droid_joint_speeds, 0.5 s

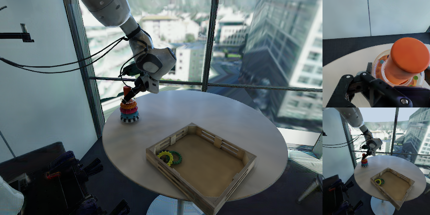R joints 4 39 10 -99 39 113 45, 539 278 125, -40 59 -70, 82 57 1, 84. Camera 195 -445 486, 55 69 -47, 78 -63 0

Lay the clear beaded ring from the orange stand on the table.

[0.00, -0.23, -0.02, 0.00, -0.01, -0.21, 0.13, 0.50]
